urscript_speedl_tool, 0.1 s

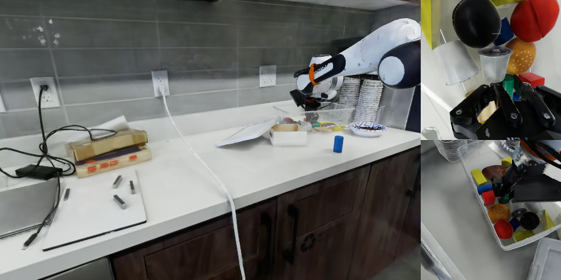R 496 308 1111, 5 96 28, 7 -28 96, 27. Camera 329, -1 32 95, 100 4 0

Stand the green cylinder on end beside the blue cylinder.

speedl(in_tool([-0.019, 0.011, -0.226, 0.01, 0.04, 0.01]), a=5)
rq_move(254)
